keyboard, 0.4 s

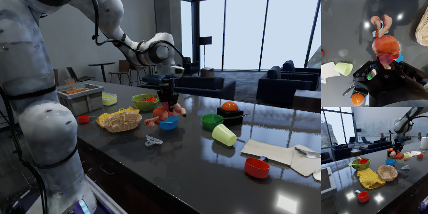R 16 300 779, -1 100 -6, -61 5 79, 30. Camera 436, -3 34 94, 100 7 0

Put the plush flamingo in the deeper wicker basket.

> a104 r7 w43 k7 e1 l1 x30
